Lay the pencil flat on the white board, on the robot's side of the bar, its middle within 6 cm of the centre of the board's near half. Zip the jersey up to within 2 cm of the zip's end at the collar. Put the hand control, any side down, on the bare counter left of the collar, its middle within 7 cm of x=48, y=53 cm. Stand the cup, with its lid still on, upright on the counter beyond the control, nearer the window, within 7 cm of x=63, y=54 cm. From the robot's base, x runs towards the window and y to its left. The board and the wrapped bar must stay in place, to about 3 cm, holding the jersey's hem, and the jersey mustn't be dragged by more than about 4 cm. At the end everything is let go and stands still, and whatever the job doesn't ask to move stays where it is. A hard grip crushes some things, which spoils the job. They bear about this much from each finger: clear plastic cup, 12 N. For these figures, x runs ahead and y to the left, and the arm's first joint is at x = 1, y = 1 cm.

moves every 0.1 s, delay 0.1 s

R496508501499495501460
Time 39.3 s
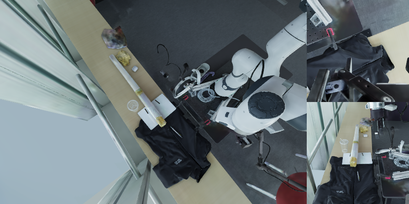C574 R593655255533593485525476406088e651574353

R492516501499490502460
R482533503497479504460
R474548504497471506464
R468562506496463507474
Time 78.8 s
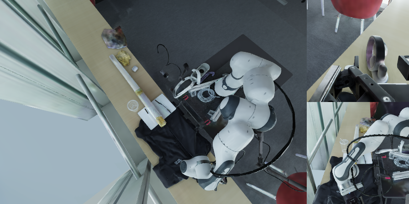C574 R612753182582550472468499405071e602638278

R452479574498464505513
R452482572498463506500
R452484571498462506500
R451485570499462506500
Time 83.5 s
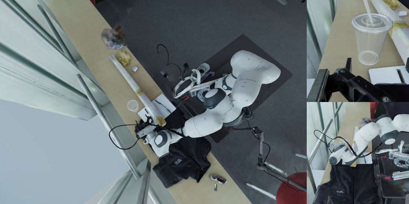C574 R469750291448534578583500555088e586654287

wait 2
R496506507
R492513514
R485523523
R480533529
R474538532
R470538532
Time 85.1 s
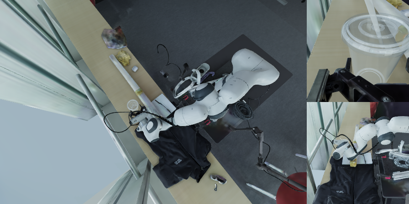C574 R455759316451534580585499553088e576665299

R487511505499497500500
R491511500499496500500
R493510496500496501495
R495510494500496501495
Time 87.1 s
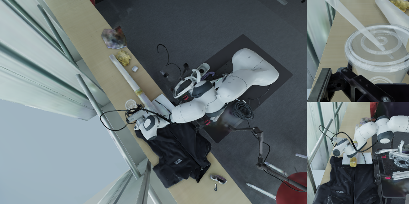C574 R448755317447534578583502556083e574663301

R523467489501501497500
R523471491501501497500
R521480497502501497500
R519486502502501497500
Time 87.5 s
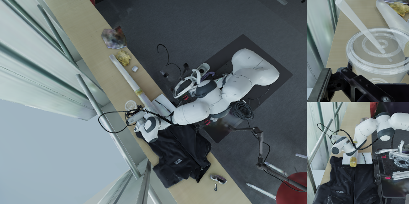C574 R450747312447534577583503556083e576656299

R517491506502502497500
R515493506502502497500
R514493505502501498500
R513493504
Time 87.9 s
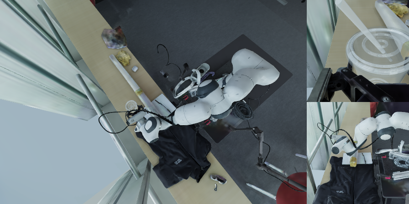C574 R451746312447534577583502556083e577654297

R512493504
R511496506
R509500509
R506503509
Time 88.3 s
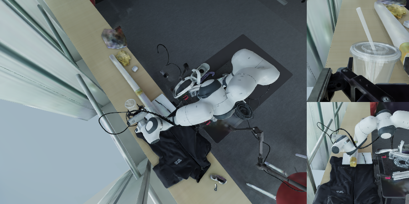C574 R453744311447535578583501556083e578650296

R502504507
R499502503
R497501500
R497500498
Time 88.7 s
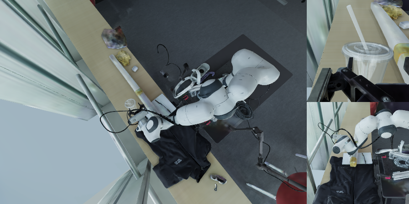C574 R455744314449534579584499555083e578649296

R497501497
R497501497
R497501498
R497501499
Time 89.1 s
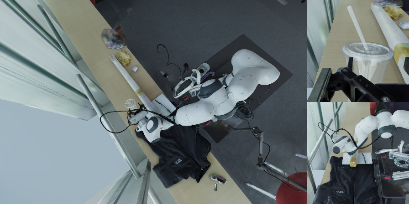C574 R455744313448534579583499555083e578649296

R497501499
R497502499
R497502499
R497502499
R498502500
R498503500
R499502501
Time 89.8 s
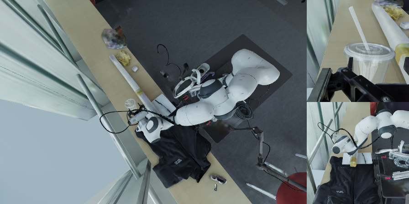C574 R454744313448534578583500555083e578649296

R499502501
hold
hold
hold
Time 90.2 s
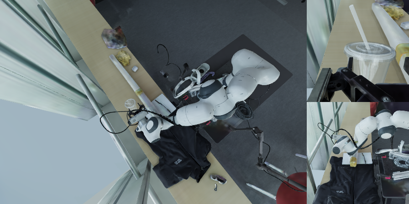C574 R454745313448533578583500555083e578650296

hold
R502500496499501499505
R505500492499501499505
R508501489
R511501487
R514501486
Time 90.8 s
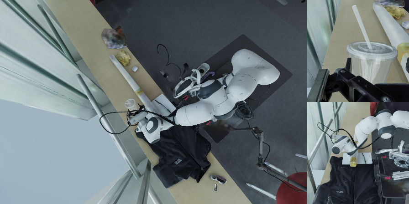C574 R454745311447534578583500556088e578650296

R516500485
R518499484
R520498483
R522497482501503500500
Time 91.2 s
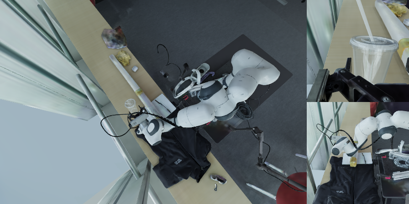C574 R456745307446535577582500557088e579650294

R523496480501503500500
R525496479501503500500
R526496478501503499500
R526496480501504499500
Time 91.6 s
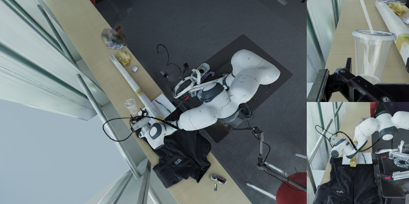C574 R459746301445534577582501558088e581650292

R524496482500504499500
R519496489500504499500
R515496495500504499500
R512495500500504499500
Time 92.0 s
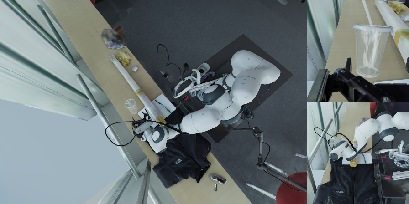C574 R463746295446534577582501558088e583651290

R511495501500504499500
R511496501500504499500
R511496501500504499500
R510496500
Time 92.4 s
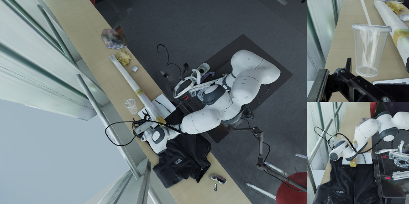C574 R464746295447534577582501557088e584650290

R508496499
R505497499
R504498501
R502500502
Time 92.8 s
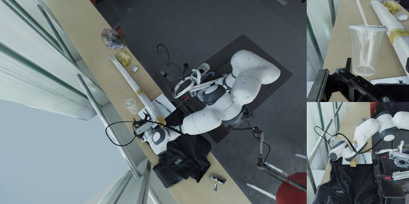C574 R465745295448534578584501555088e584650289

R502500503
R502501503
R501500502
hold
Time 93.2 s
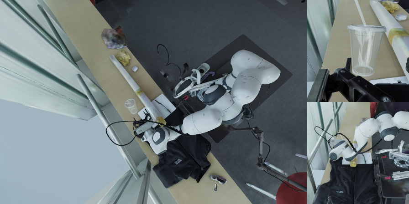C574 R466745296449534579584500554088e584649289

hold
hold
R499500498
R498501499
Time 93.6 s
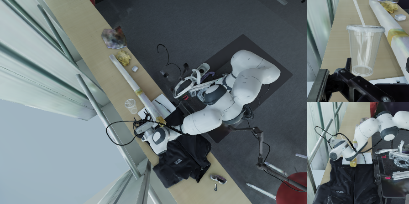C574 R466744296449534579584500554088e584649289

R498501499
R498501500
R498501500
R498501500
R493508503499499501500
R488515507498500502500
R482523511497500503500
R477530515496501505500
R473532517496501506500
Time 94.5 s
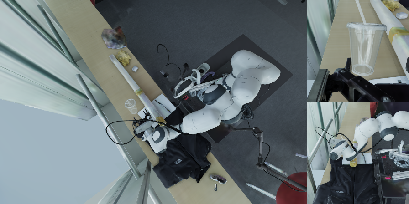C574 R465747297449536578584500555088e583650290

R471532517496501507500
R472528516497500506500
R473524516498500505500
R475520515499500504500
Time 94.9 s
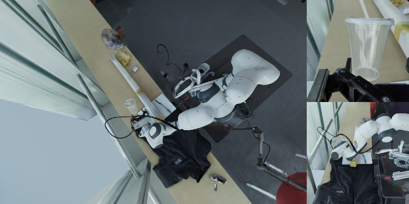C574 R460754304449537578584503554088e579657294

R476518515499500504500
R479516513499499504500
R481515511499499503500
R483513509
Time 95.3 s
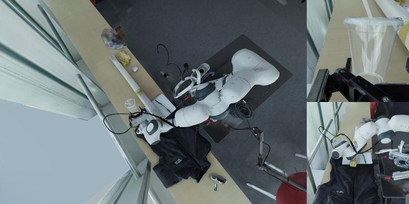C574 R455757309449537578585505553088e577661298

R484512508
R484512508
R484512508
R484512508
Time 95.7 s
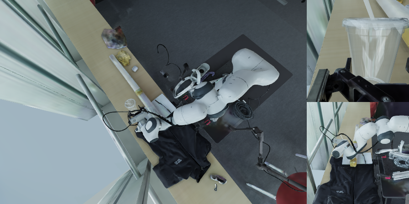C574 R452759313449537578585506553088e575664300

R484512508
R485512508
R486512508
R488511505
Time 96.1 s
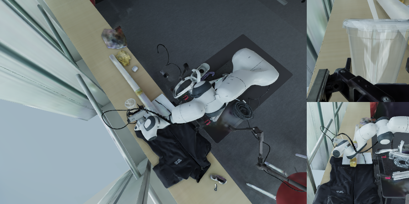C574 R450760316449537578585506553088e574667302

R490510501
R492508498
R493507497
R494507498
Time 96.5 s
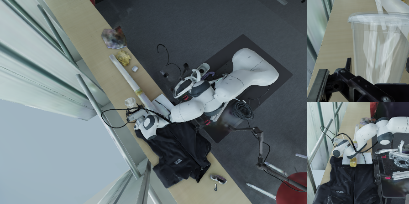C574 R449761317449537578585506553088e573669304

R495507498
R495506498
R495502497
R495498495
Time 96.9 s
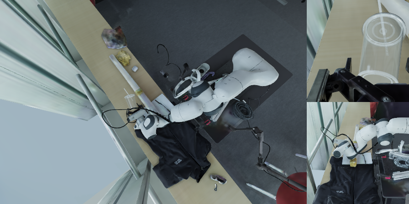C574 R448764318448536577584506554088e573671305

R496496495
R498495497
R500497499
R502498501
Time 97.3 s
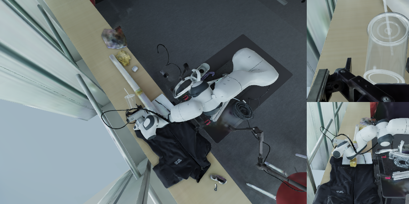C574 R447763316447536576583507555088e573673305

R503500502
R503500502
R503500502
R502500501
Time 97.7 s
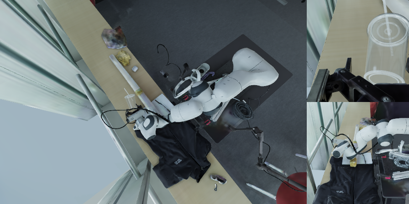C574 R447763317447536577584507554088e573673305

R502500501
R502500500
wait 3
R503503502496501498500
R505505503491502496500
R505508504486503493500
R504509504481504491500
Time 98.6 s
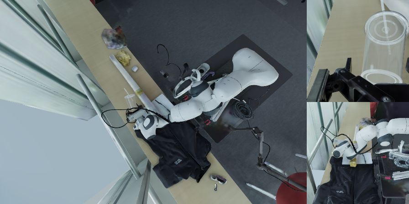C574 R448765317449539577585507553088e573672306

R502509503480504491500
R502510502480504491500
R502512500482503492500
R502514498482503492500
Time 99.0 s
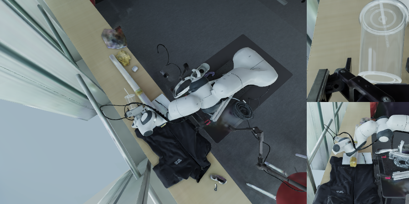C574 R448768319456555571588509547088e570666309

R502513497485502493500
R501511497487501494500
R499506497491500496500
R498502497493499498500
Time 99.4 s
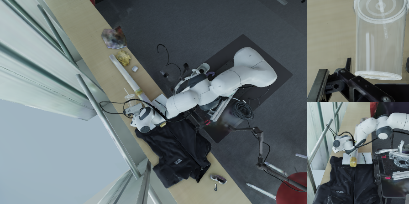C574 R449773319463566565590509543088e568665313

R497499497495499499500
R498497497496499500500
R498497498497499500500
R498497499
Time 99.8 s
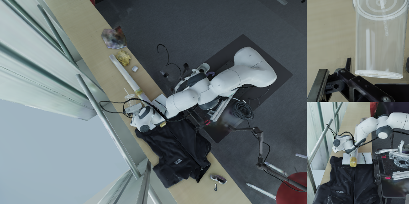C574 R449774319463568563590509542088e567664314

R499497500
R500498501
hold
hold
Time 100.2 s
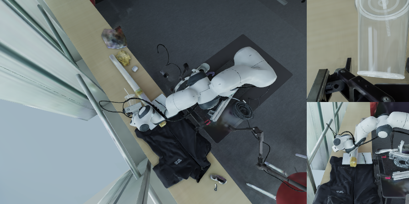C574 R449773318463570561590510543088e567663314

hold
hold
hold
hold
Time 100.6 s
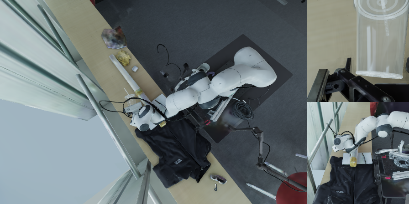C574 R449773318463570561590510543088e567662313

hold
Re507506487
Re514512476
R498499499e521519466
R498500496502499502500e525529464
R498503493502498502500e523531470
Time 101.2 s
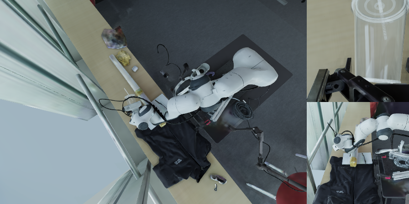C574 R449772320466571561591509541088e570664308

R497504493502497502500
R495502496500497501500
R494499498
R493495499
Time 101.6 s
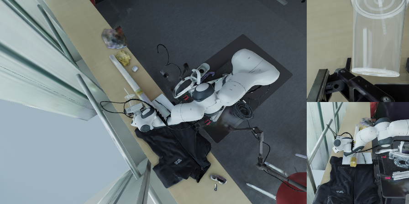C574 R450774319463569563590509543088e575670302

R495494497
R498497495
R501501495
R503503497
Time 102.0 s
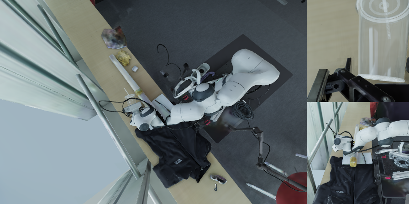C574 R448772319462570561589510544088e575670302

R503503499
R503503500
R503502500
R503501500
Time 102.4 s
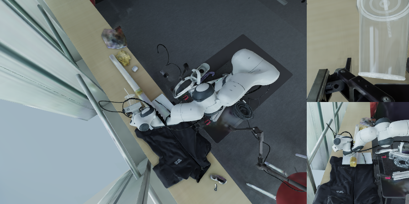C574 R448773318462570561589510544088e575670302

R502500500
hold
hold
hold
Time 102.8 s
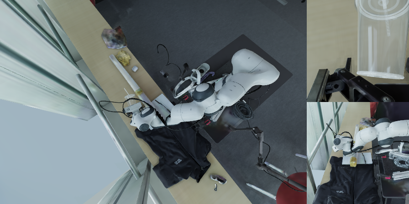C574 R449773318463570561590510543088e575671302

hold
R497499503496500499495
R495499505492499498495
R492498508487497496500
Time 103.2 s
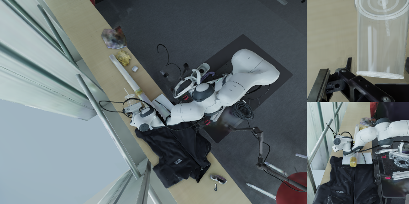C574 R449773319464571561590510543085e575670303

R489496509484496495500
R489494511482496495500
R491494511482496495500
R493495509483496495500
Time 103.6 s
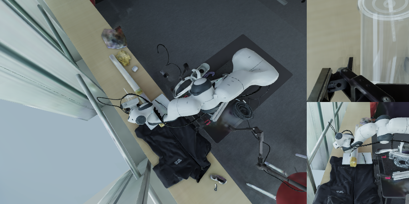C574 R445773321466580549589512544083e571667308

R495496508484495496500
R496497506485495496500
R497497507486495496500
R498498506488496497500
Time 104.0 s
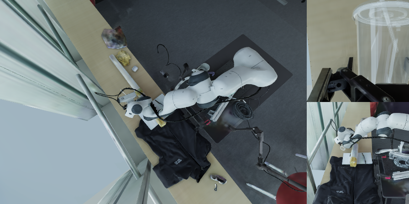C574 R441773325468588534588514545083e566662315

R498498505490497497500
R499499502493497498500
R501499499496498499500e497491508
R502500498
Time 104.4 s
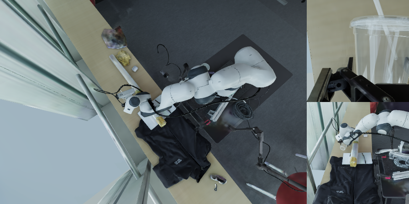C574 R440772327470592525588516545083e564660321

R502500498
hold
R502500502
R502500503
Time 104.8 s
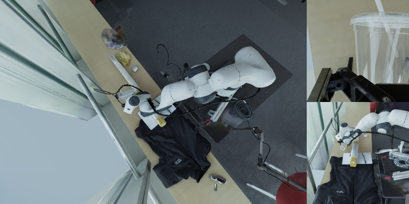C574 R440772325471593524588516545083e564659322

R502500503
R502500503
R503500502
R503500501
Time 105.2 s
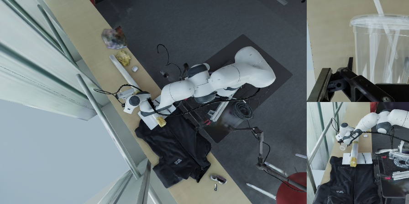C574 R440772326470592524587516546083e564659322

R502500500
hold
hold
hold
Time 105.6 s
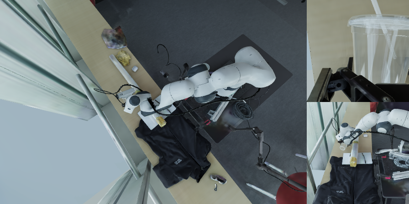C574 R440772326470593524587516546083e564658322

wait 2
R499500502
R498499506499501500500
R496499509
R495498512498501500500
R494498513497501499500
R493499512497501499500
